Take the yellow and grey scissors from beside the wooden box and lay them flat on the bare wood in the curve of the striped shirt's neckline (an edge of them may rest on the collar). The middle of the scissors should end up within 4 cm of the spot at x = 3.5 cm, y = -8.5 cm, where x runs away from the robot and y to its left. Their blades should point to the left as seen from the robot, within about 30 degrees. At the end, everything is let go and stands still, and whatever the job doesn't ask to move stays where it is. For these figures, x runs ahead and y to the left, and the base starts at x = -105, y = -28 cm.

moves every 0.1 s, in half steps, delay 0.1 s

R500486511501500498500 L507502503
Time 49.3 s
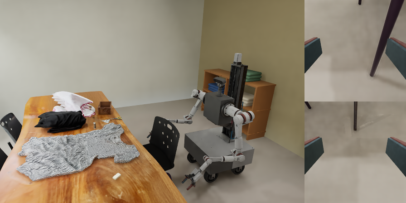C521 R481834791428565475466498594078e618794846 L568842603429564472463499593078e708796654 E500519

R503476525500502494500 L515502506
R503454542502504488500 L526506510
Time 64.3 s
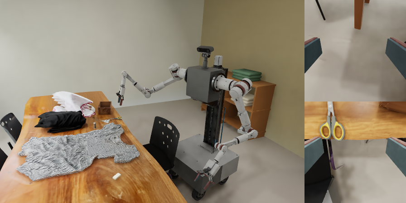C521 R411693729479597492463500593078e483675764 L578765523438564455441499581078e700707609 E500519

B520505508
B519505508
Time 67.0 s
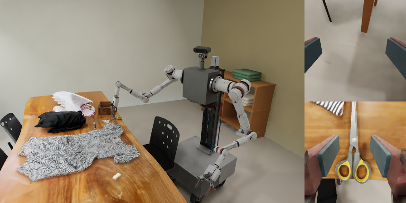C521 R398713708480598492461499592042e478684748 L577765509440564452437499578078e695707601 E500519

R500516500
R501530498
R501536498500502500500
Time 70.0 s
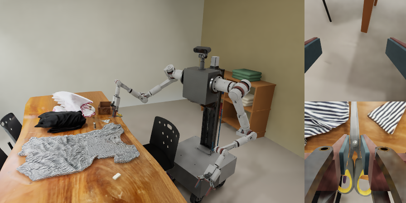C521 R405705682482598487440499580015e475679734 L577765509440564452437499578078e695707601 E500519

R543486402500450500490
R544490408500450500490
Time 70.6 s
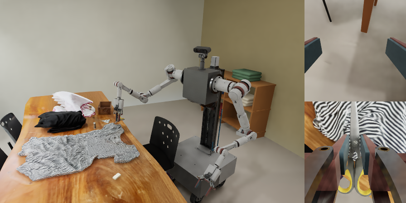C521 R420703653492598480406500535015e476674720 L577765509440564452437499578078e695707601 E500519

R557500413500450500490
R562500411500452500490e521480440
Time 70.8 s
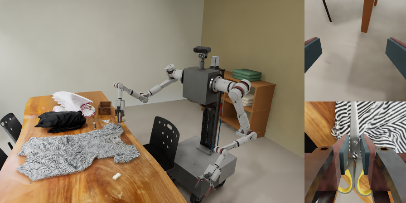C521 R426703644496598479401500516015e477672715 L577765509440564452437499578078e695707601 E500519

R564500408500452500490e523476434
R568508406498456499490
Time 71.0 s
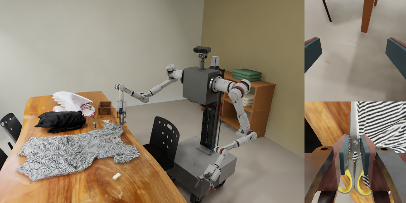C521 R432703635500598479400499498015e479670709 L577765509440564452437499578078e695707601 E500519

R567514410500460500490
R562526427501472498490
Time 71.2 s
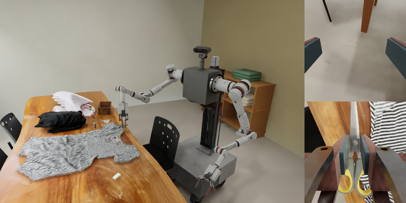C521 R439705625503598479402500482015e481668704 L577765509440564452437499578078e695707601 E500519

R557534440500482500490
R543534460500490500490
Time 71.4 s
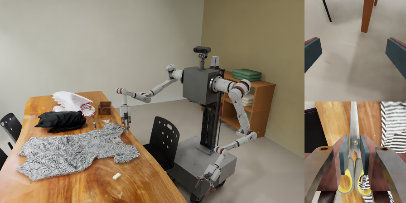C521 R445707618505598479404500474015e484667699 L577765509440564452437499578078e695707601 E500519

R532530472
R517516485e522508484
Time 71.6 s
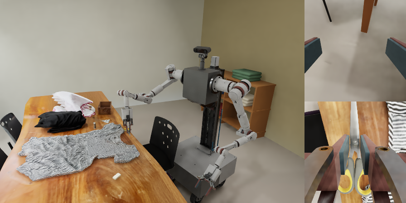C521 R449710613506598479404499470015e486667697 L577765509440564452437499578078e695707601 E500519

R505504496e516504489
R504498498
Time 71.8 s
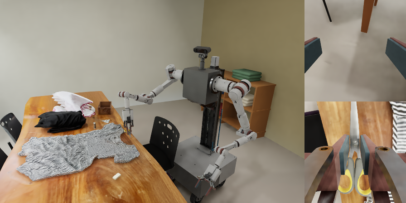C521 R450712613506598480404499471015e488668696 L577765509440564452437499578078e695707601 E500519

hold
hold
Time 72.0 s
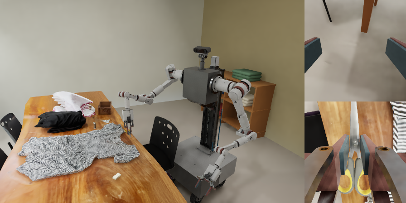C521 R450712612506598480404500471015e489668696 L577765509440564452437499578078e695707601 E500519

hold
R501514498
R500530500
R500532500
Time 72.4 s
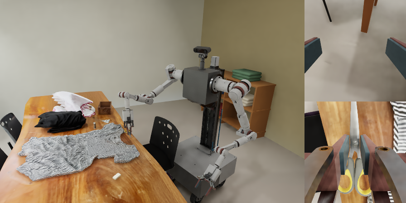C521 R450713612506598479404499471015e489669696 L577765509440564452437499578078e695707601 E500519

R502532501
R502524501
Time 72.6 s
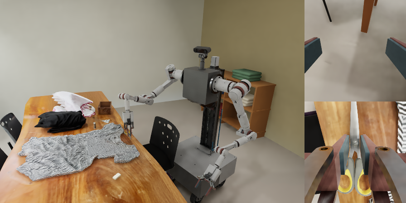C521 R450716612506598479404499470015e490670696 L577765509440564452437499578078e695707601 E500519

R500518500
R500508500
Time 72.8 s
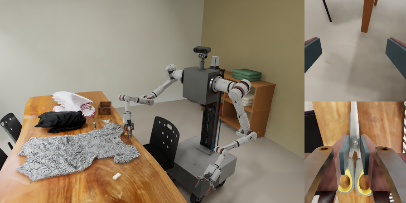C521 R451719612506598479404500470015e490671697 L577765509440564452437499578078e695707601 E500519

Re511504496
Re509504495
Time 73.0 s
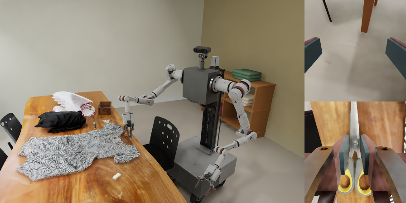C521 R450720612506598480404499471015e491671697 L577765509440564452437499578078e695707601 E500519

R502498497
hold
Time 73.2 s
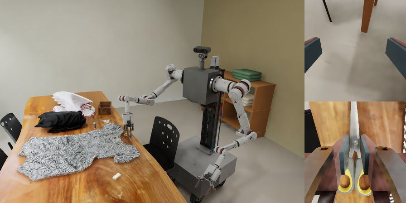C521 R450720612506598480404499471015e491672696 L577765509440564452437499578078e695707601 E500519

hold
R500500500500500500521
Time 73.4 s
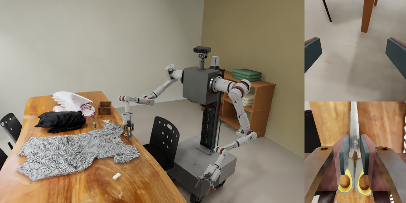C521 R450720612506598479404499471015e491672696 L577765509440564452437499578078e695707601 E500519

R500500500500500500521
R500498500500500500518
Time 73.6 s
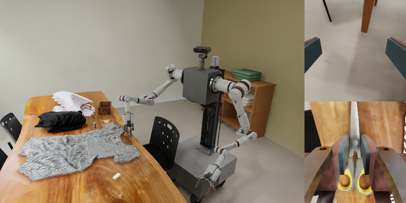C521 R450720612506598479404499471023e491672696 L577765509440564452437499578078e695707601 E500519

R500498500500500500505
hold
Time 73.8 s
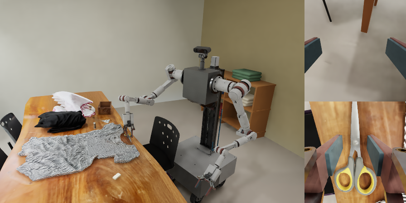C521 R450720612506598479404499471034e491672696 L577765509440564452437499578078e695707601 E500519

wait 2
R500484503
R499468504
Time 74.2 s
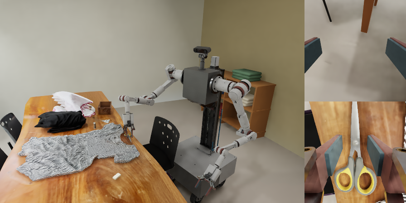C521 R450720612506598480404500470034e491672696 L577765509440564452437499578078e695707601 E500519

R498446506
R498428509
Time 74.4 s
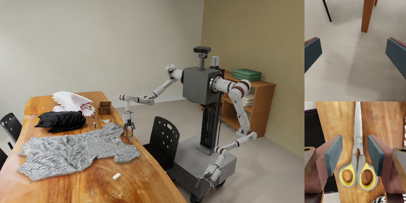C521 R451717613507598480405500470034e491671696 L577765509440564452437499578078e695707601 E500519

R497428508
R497432508
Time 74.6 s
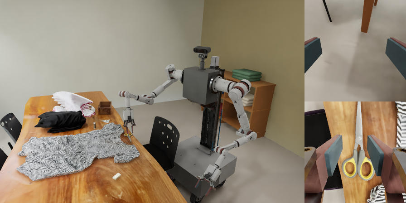C521 R451709614507598480405500470034e490668695 L577765509440564452437499578078e695707601 E500519

R498444506
R498456503e503486487
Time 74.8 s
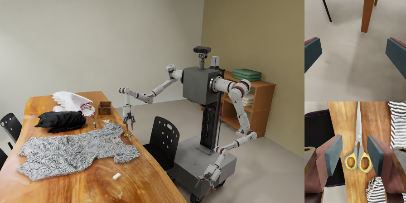C521 R451703615507598480405500470034e488666694 L577765509440564452437499578078e695707601 E500519

R499478502e507494491
R501494498
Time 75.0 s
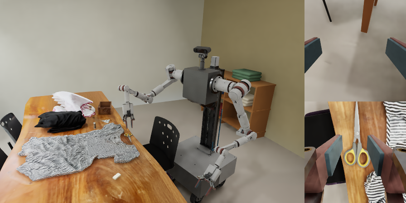C521 R450699616506598480404500471034e488665693 L577765509440564452437499578078e695707601 E500519

hold
hold
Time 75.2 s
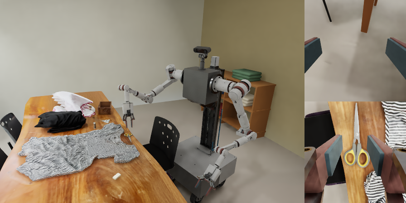C521 R450698616506598480404500471034e488664693 L577765509440564452437499578078e695707601 E500519

hold
hold
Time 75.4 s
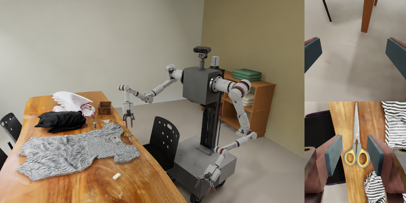C521 R450698616506598480404500471034e488664693 L577765509440564452437499578078e695707601 E500519

hold
hold
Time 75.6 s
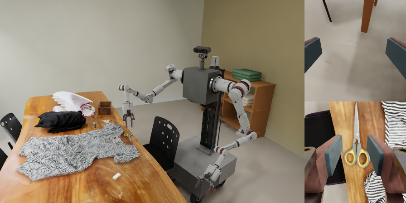C521 R450698616506598480404500471034e488664693 L577765509440564452437499578078e695707601 E500519

hold
hold
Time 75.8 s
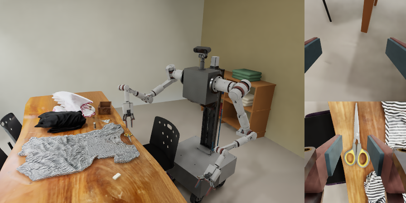C521 R450698616506598480404500471034e488664693 L577765509440564452437499578078e695707601 E500519

hold
hold
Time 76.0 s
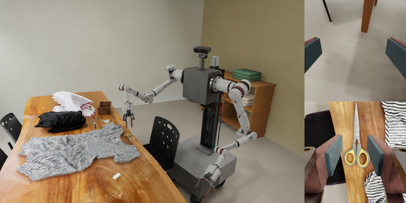C521 R450698616506598480404500471034e488664693 L577765509440564452437499578078e695707601 E500519

hold
hold
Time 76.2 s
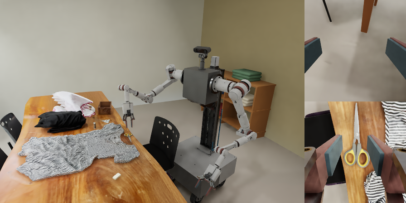C521 R450698616506598480404500471034e488664693 L577765509440564452437499578078e695707601 E500519

done
